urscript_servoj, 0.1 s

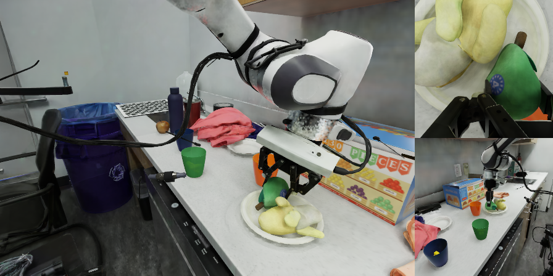R joints -16 23 -2 -107 17 123 -36, 591 -137 47, -3 25 -97, -14 96 26, 53. Camera 178 -342 357, 63 69 -37, 73 -68 -1
servoj([-0.2749, 0.4086, -0.0383, -1.8613, 0.2939, 2.1405, -0.6297])
rq_move(101)

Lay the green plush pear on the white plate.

servoj([-0.2622, 0.4130, -0.0401, -1.8850, 0.2711, 2.1856, -0.6305])
rq_move(217)
